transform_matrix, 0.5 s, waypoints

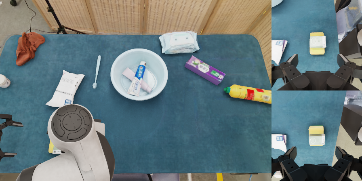R 280 193 197, 1 34 -94, -100 -1 -1, 85. L 277 368 192, 0 -50 -87, -100 -2 0, 85. Camera 215 -31 826, 37 1 -93, 2 -100 0
right matrix: 0.014 -1.000 0.006 0.280 -0.941 -0.011 0.338 0.193 -0.338 -0.010 -0.941 0.197; gripper: 0.085
left matrix: 0.015 -1.000 0.005 0.277 -0.866 -0.015 -0.500 0.368 0.500 0.003 -0.866 0.192; gripper: 0.085

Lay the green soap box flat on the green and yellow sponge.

done
